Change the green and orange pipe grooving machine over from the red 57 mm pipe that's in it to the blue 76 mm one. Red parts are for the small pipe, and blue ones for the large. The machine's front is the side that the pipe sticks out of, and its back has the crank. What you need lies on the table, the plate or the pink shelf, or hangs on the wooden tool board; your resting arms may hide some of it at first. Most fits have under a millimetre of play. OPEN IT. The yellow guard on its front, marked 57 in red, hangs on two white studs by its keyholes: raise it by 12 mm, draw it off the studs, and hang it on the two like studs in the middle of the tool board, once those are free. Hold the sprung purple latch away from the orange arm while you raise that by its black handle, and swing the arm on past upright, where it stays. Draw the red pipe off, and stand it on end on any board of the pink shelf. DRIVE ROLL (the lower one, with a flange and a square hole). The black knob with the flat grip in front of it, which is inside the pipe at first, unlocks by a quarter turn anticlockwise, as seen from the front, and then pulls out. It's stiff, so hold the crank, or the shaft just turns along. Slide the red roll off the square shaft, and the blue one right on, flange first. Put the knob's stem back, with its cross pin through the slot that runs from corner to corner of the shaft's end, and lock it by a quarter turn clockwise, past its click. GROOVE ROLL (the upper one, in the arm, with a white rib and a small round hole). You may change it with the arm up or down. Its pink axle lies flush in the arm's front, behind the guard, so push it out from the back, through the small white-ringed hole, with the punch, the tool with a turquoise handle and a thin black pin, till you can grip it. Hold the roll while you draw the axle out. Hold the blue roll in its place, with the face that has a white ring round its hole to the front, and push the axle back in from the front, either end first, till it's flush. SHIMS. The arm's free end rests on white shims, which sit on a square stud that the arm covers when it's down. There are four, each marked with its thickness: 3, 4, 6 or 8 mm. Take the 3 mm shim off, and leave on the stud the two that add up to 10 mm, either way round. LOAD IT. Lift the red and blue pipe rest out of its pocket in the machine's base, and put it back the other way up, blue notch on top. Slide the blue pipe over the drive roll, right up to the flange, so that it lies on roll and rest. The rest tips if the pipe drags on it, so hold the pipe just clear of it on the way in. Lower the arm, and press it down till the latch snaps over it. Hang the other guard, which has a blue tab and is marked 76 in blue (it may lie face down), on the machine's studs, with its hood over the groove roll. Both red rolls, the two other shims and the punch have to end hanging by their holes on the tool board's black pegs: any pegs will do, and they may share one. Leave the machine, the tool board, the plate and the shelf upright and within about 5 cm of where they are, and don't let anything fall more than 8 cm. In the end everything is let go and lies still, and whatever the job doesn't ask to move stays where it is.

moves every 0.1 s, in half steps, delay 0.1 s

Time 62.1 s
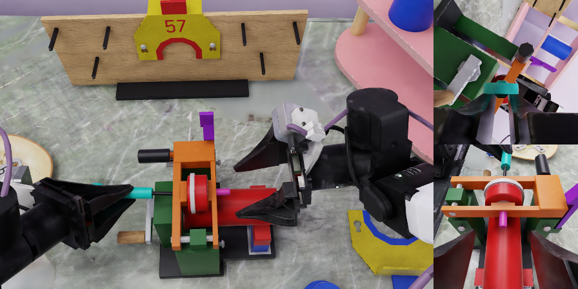C559 R505633311401516496496501600068 L465636313552543574502413550016

L447498504503524552490
L445498511505522557490
L442504514503520562490
L441506517503520562490
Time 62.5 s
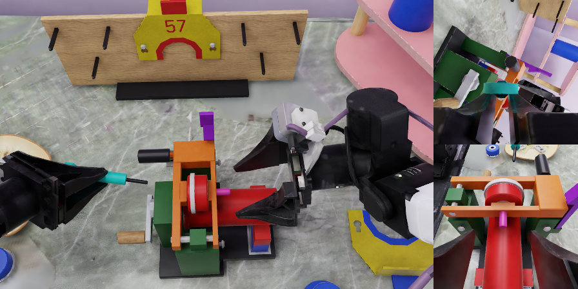C559 R505633311401516496496501600068 L457631318546549574523413544016

L439508521502518563490
L433512526502516563490
L434510536505514563490
L433508544509514562490
